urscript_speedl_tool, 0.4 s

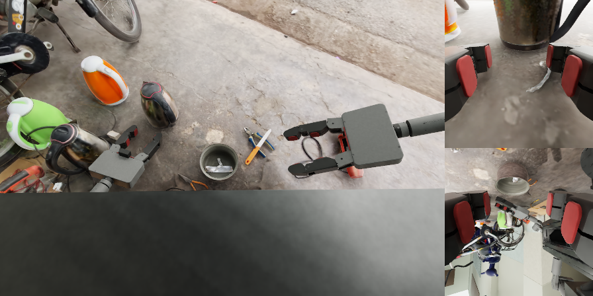R 242 675 287, -85 53 0, 0 -1 -100, 106. L -359 898 478, 26 36 89, 94 10 -32, 106. Base. Camera 927, 0 91 41, 100 0 0

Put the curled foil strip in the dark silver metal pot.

speedl(in_tool([0.000, 0.000, 0.000, 0.00, 0.00, 0.00]), a=5) # right
rq_move(0) # right
speedl(in_tool([0.031, 0.024, -0.013, -0.09, 0.02, 0.01]), a=5) # left
rq_move(0) # left
set_base([0.000, 0.000, 0.000])
